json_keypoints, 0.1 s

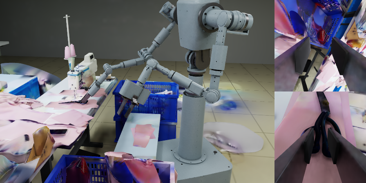R 710 -371 339, 66 -10 -75, -15 -99 0, 26. L 551 298 504, 53 6 -85, 84 9 53, 40. Base. Head -30 52. Camera 826 1523 1088, -26 -90 -34, -96 28 0
{"right": {"points": [631.4, -359.0, 428.8, 713.8, -348.0, 339.4, 707.2, -393.0, 339.3]}, "left": {"points": [487.4, 291.1, 606.1, 575.8, 300.6, 520.3, 525.7, 294.9, 488.6]}, "base": [0.0, 0.0, 0.000], "head": [-0.523, 0.908]}

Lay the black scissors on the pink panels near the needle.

{"right": {"points": [631.6, -359.0, 425.7, 712.2, -360.6, 336.3, 709.3, -380.4, 336.3]}, "left": {"points": [487.4, 291.1, 606.2, 576.1, 300.4, 520.5, 525.6, 294.8, 488.6]}, "base": [0.0, 0.0, -0.001], "head": [-0.521, 0.906]}
